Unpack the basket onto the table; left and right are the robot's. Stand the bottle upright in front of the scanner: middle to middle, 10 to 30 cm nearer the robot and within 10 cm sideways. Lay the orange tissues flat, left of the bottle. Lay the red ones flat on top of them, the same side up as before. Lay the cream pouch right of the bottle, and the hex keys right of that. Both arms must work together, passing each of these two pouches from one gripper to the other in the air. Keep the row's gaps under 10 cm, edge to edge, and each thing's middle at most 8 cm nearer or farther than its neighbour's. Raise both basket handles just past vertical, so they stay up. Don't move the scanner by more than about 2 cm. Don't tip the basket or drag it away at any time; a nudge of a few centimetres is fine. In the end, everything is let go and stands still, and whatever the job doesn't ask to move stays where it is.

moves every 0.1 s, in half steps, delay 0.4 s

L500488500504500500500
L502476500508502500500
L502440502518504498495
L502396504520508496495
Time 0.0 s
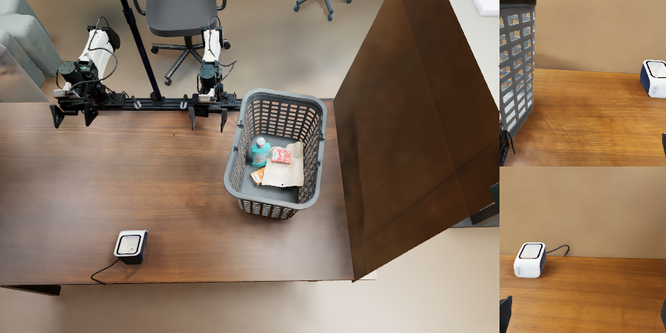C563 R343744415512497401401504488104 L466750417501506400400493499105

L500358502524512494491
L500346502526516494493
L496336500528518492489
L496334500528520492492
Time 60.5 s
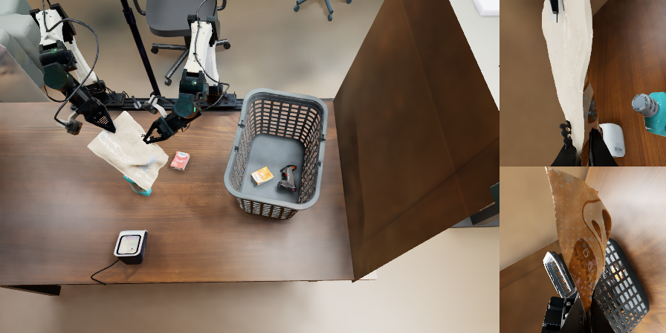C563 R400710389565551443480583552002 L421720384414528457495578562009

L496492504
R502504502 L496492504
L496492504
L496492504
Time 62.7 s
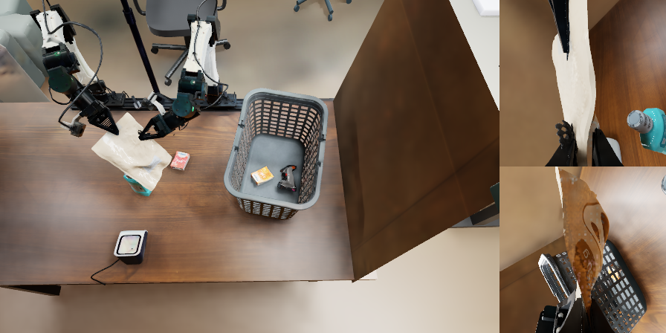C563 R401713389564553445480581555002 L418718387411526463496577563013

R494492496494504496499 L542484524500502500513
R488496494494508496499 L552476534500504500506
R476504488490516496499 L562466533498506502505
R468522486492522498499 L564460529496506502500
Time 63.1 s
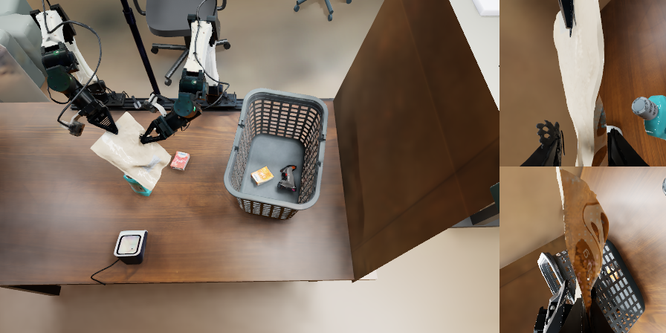C563 R400712389564553445479582554002 L422719385414528457494578563037

R464534484496524500499 L554464526494508504500
R456540478498530500499 L552466518496506504505
R448540472496534498499 L556470512500504504505
R442540470494538498499 L564470503500500502500
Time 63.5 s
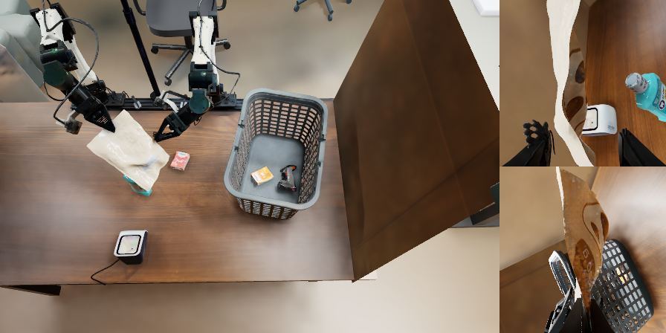C563 R399708388565546440482586547002 L434717387418533453492575566047

R454536478498530498499 L540486498
R450542480500532500499 L540490496500504504505
R444544478498534500499 L548490498506500506505
R432550477496538500499 L566484493506494506500
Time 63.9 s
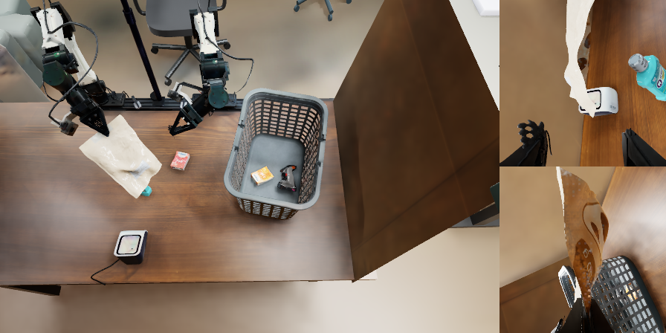C563 R394710385559541430488590542002 L447711389422535449490574566052

R444544480498530500499 L544488494
R442552484500530500499 L546490492500498506505
R438558487498532500499 L554492494504494506505
R426568487500536500499 L572492491504488506500
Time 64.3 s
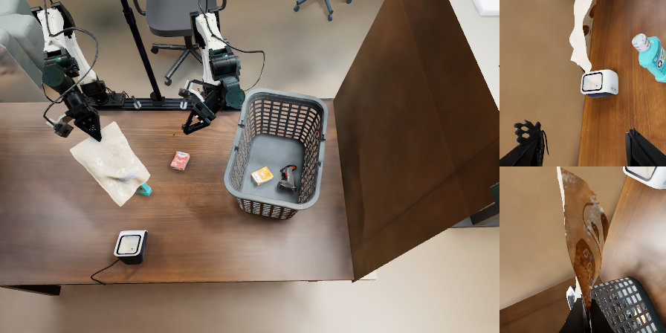C563 R388713382550536421494592538002 L458708388426539445487572568056

R440558490502530500499 L550496492502494506500
R442566496504528502499 L550504492504492506506
R442574500502526502499 L558510492506486506506
R434588505502530502499 L576512491508480506500
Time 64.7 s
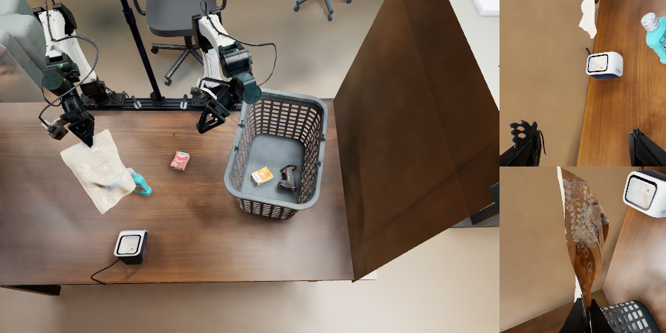C563 R380718379540532414498594534002 L469705388431541440483571568060

R448572504504524502499 L552512494508486508500
R454578510506524504499 L552520494510486510506
R456580514504524504499 L558530494512482510506
R452598522506526506499 L576534493514476510500
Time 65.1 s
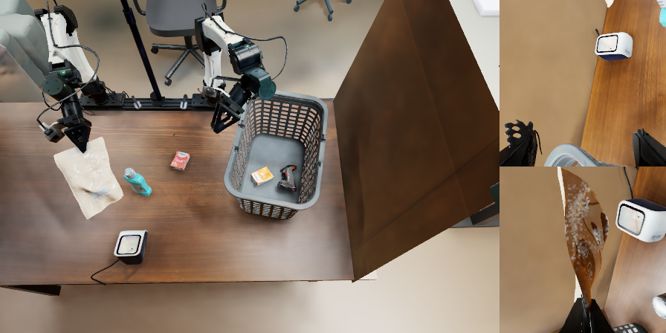C563 R372725378530530409501595532002 L480704387438542434478572566066

R460580518508522504499 L552530492512482512500
R464580522508522506499 L548540492514484512505
R468580524504522506499 L552548492516482512505
R468600532508524508499 L566562491520478512500
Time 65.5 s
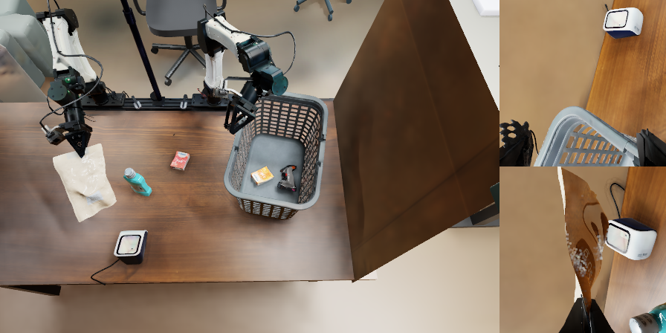C563 R367735379522530407502595531002 L491705387447545428472570565071

R474584528510520506499 L546556492518486512500
R482582526510518506499 L538568494522488512500
R484586524510518504499 L538578494524490512500
R484606528512518506499 L546590496528488512500
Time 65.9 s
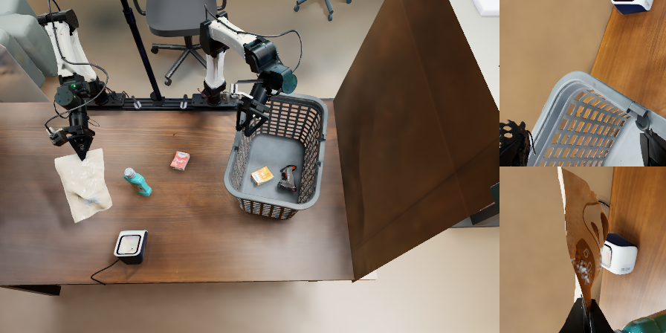C563 R363743381516530406501595531002 L500708387455548425466569564075

R484592526514516504499 L534576496524490512500
R484582522514514504499 L526580498526492512500
R486570518508514502499 L522586500528494512500
R488578520508512502499 L526602502532494514500
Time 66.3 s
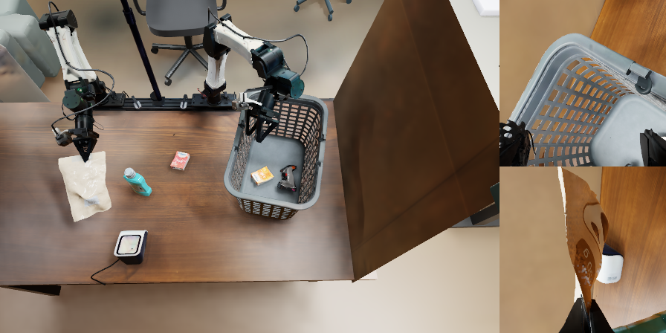C563 R361753385509531405500595531002 L509716386463556426460562567075

R488574522512510502499 L518586502526496514500
R486564522512510502499 L514586504526496512500
R488550518508508500499 L508590506528498512500
R490552518508508500499 L510606508534498514500
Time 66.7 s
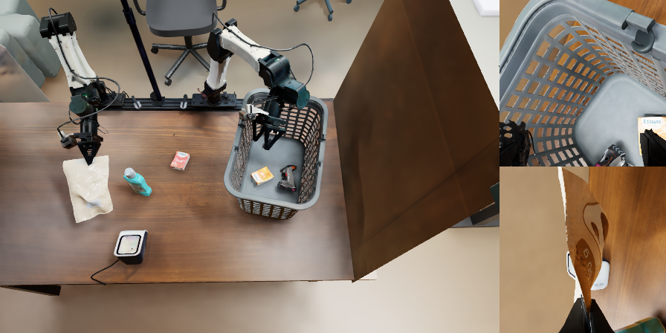C563 R361761385505532405500595532002 L515726386467565431457554572075

R490552520510508500499 L504594506528498514500
R490548520510508500499 L500594508528498512500
R490540520508508500499 L496596510530498512500
R490538518508508500499 L496616510536498514500
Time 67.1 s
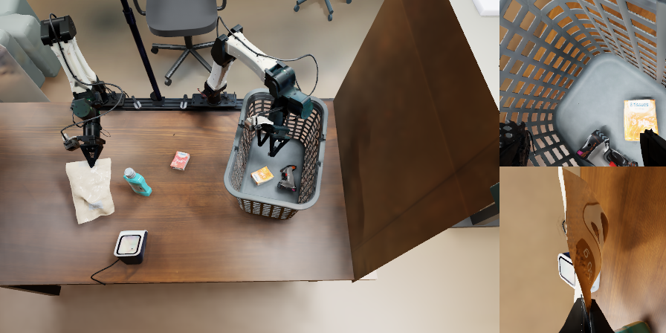C563 R360766386504533406500595533002 L520737386469573439454545576075

R490538520508508500499 L490604508532500516500
R490540522510506502514 L486604510532500516500
R490540522514506502509 L484604510532500514500
R490540522514506502505 L480594508528500514500
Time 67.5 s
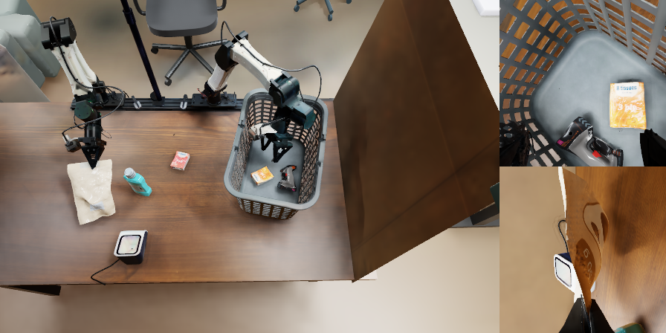C563 R360768386504533406500594533002 L523745387471579446453538580075

R490546524516506500513 L476586506526502514500
R492548526518506500514 L472574504522502514500
R490560528522506500516 L472558502516502514500
R492562528522506500509 L470546500512502514500
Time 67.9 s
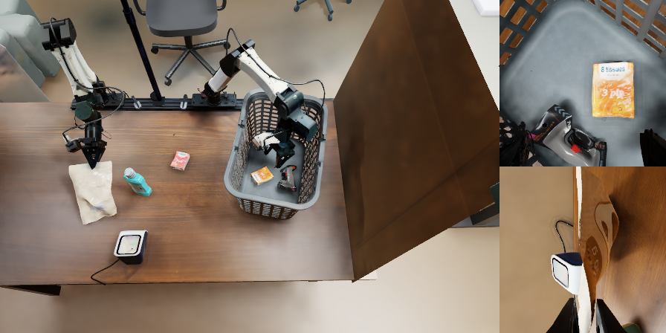C563 R360770386504535406500594535012 L527759389472586458450524584075

R494566526522506500510 L468534498508502514500
R494572528524506500506 L468532496506504514500
R494570526524506500505 L468532496506504514500
R496568524522504500500 L466532496506504514500
